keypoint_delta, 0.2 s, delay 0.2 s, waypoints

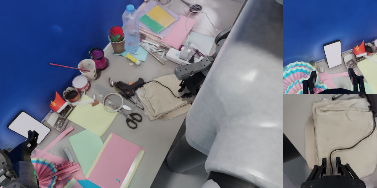R 170 712 359, -46 87 -19, -39 0 92, 21. L -347 546 117, -54 61 59, 73 -2 68, 72. Camera 763, 0 90 45, 100 0 0

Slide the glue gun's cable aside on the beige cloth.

R500510499498499503501499494
